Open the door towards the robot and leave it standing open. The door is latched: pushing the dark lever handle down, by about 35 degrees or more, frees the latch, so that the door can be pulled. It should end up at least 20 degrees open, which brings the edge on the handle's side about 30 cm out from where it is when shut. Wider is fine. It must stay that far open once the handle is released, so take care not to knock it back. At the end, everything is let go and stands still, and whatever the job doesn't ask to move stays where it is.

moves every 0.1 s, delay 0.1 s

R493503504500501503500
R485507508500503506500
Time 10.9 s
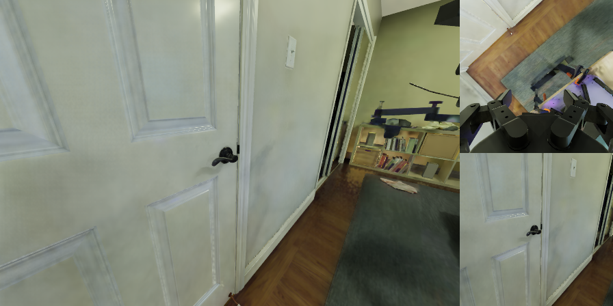C518 R602506308499600499599501512085

R468514516501506513494
R454522523501508519494
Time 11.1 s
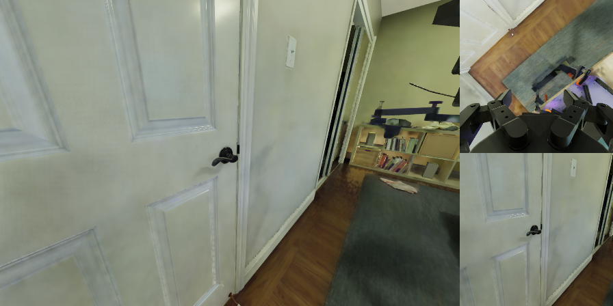C518 R600506309497600499599503511085

R439529531501511525489
R427534537501513530489
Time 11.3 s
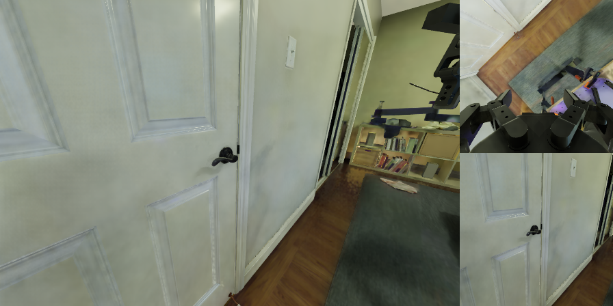C518 R595508311489599500599511508082

R420537541501514533488
R416538542501515535490
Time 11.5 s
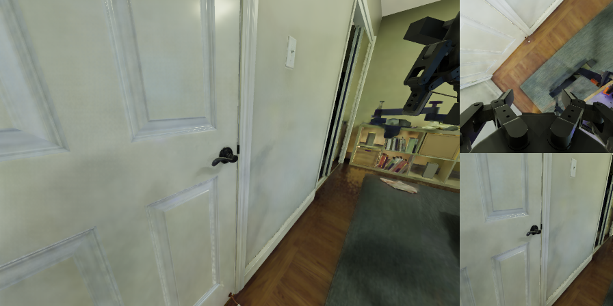C518 R587512316478597502597522503077

R414539543501515535489
R413538542501515536490
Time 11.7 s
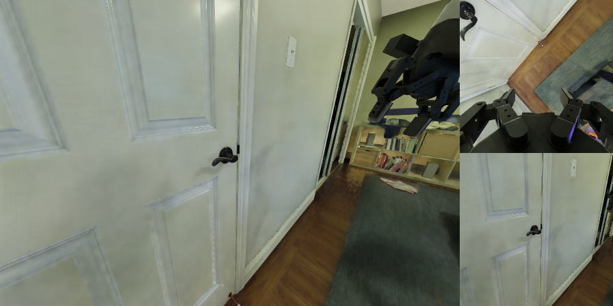C518 R576516321464593504593536497072

R412538542501515536489
R412537541501515536490
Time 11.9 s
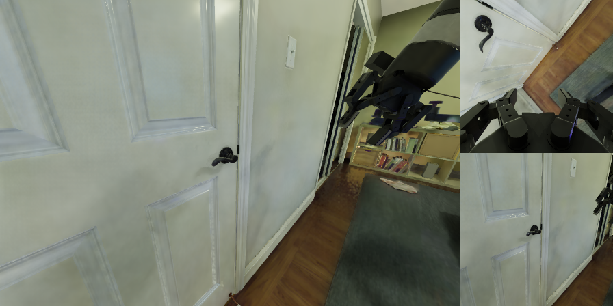C518 R565520327451587508586550492067

R412537539501515536488
R412536538501515536489
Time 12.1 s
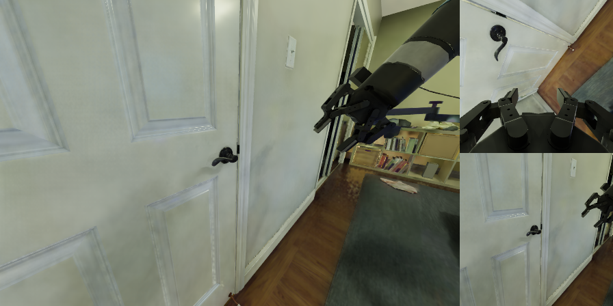C518 R555524333439578513577563487062

R411536537501515536491
R411536537501515536492
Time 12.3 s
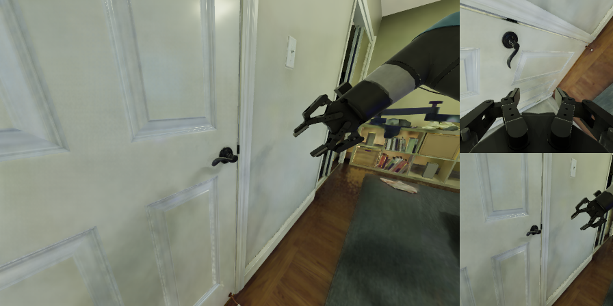C518 R544528338429568518566573483057

R414533535501514535500
R417531533502514534500
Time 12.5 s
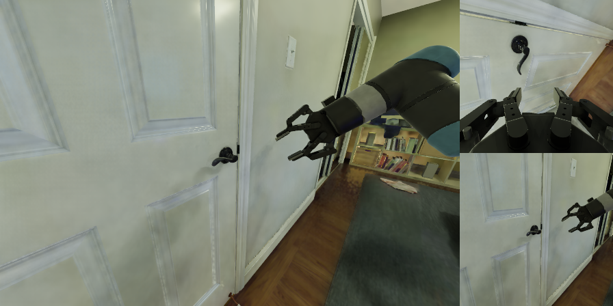C518 R533532343421557523553582479052

R428527527501512530500
R437524523501510526500
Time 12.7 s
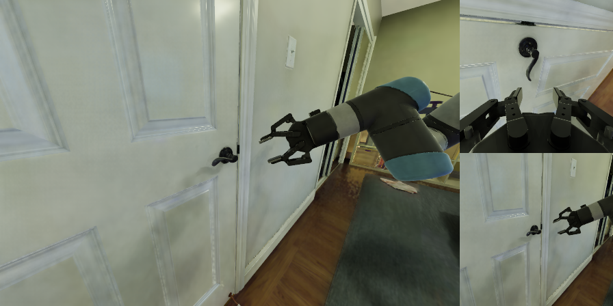C518 R523535348415545529540589477051

R452519517501508520500
R463514512500506515500
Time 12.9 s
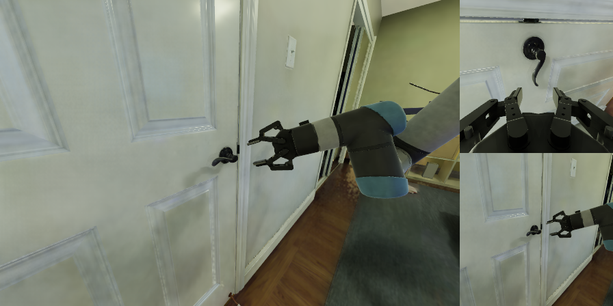C518 R515538351412535533528593476051

R476510507500504509500
R486507504500502505500
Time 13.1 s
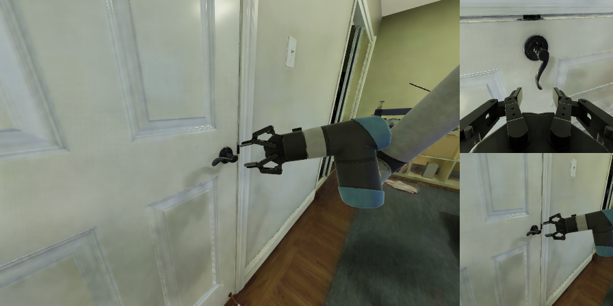C518 R510540353411528535521595476051

R492505502
R496504500
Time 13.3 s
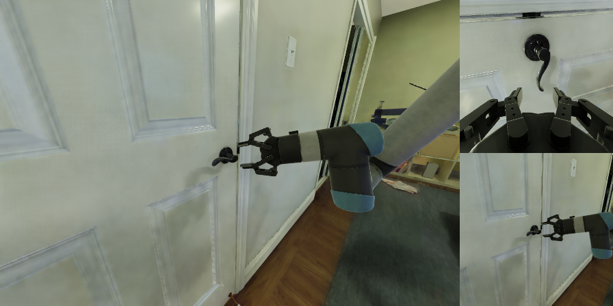C518 R508540354411526536518595476051

R498503500
R499503499
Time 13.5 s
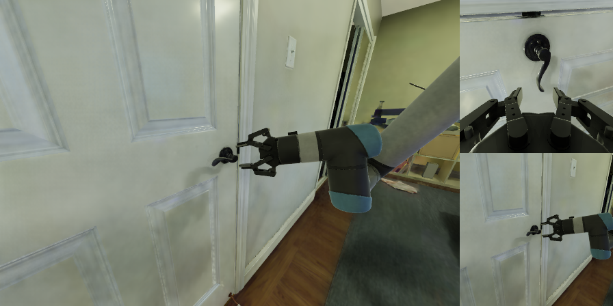C518 R507541354410525537517596476051

R500502499
hold
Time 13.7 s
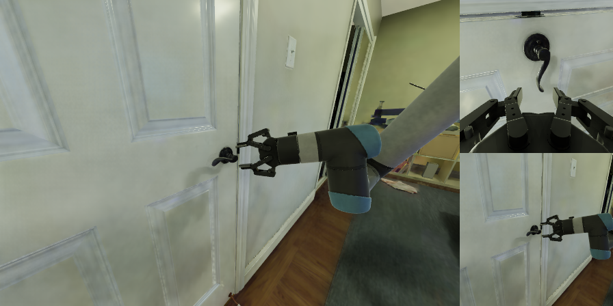C518 R507541354410525537517596476051

hold
hold
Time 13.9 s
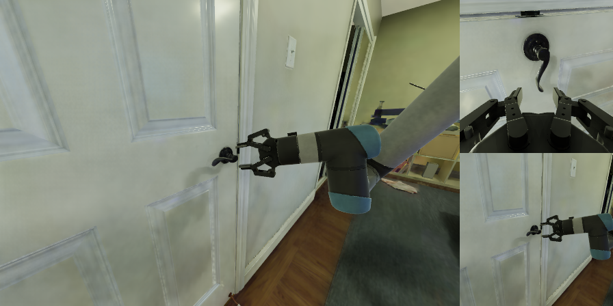C518 R507541354410525537517596476051

hold
R495503502
R489505505
R478509509499500501493
R470511513500500501493
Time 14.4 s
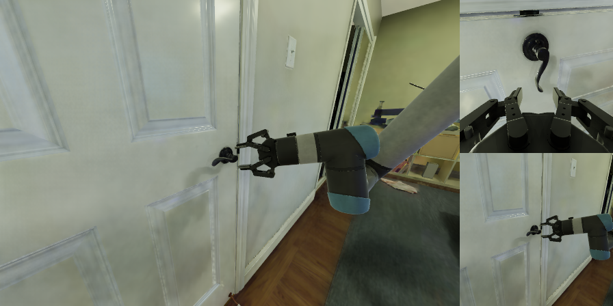C518 R506542354410525537517595476051

R465512515500500501483
R463512515500500500483
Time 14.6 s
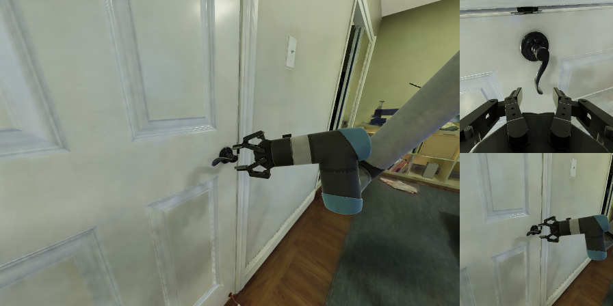C518 R503543355410525536517595476048

R468509513500500500480
R474507511500500500482
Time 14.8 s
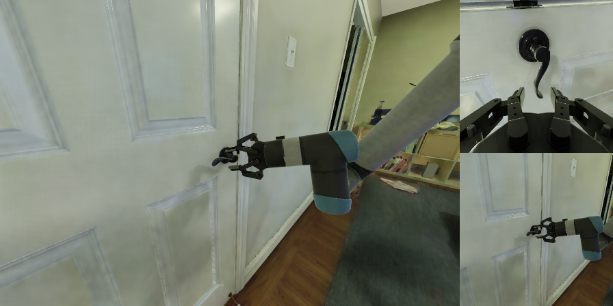C518 R499545357410525536517596476040

R482506507502500498487
R488506505504500496489
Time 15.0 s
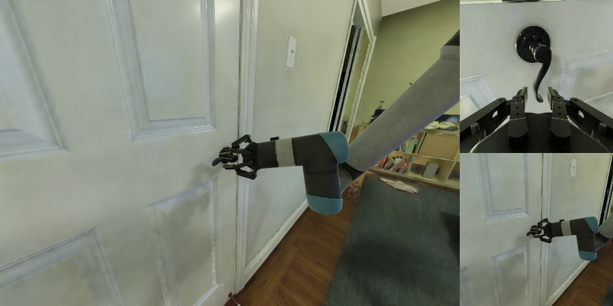C518 R495546358410525536517596476031

R493509502510500490495
R496512501515500485500
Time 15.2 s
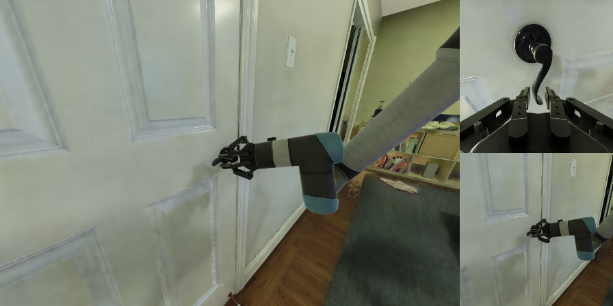C518 R494546359411526537518596477025

R498517501521500479500
R499519502526500475500
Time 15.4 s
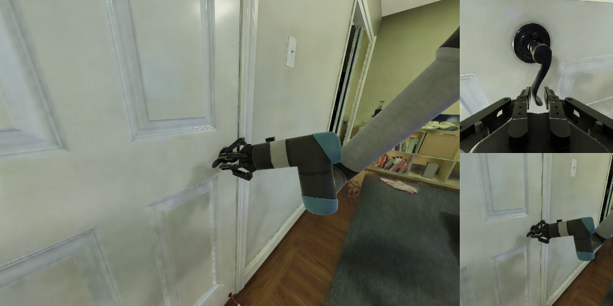C518 R493548359412529538523596482023

R501521503529500472500
R503522504531500470500
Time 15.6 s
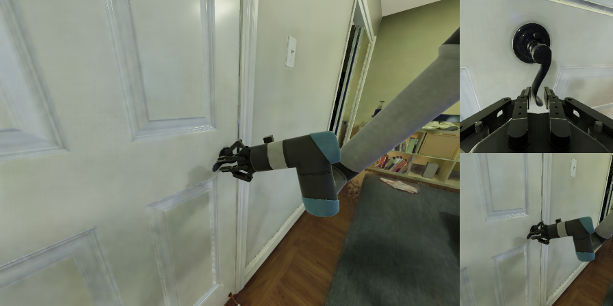C518 R493551359415533542533594492023

R505520504529500470500
R506518505528500472500
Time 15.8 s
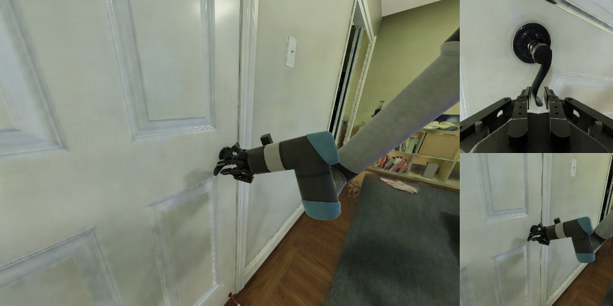C518 R493554360420538546544590503023

R506515505523500476486
R505512504519500480486
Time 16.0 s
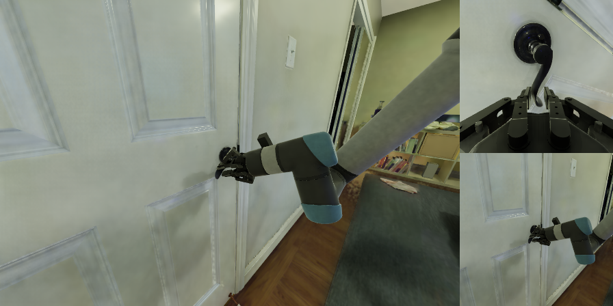C518 R494556360424541551554583514023

R504508503513500486477
R503507502509500490477
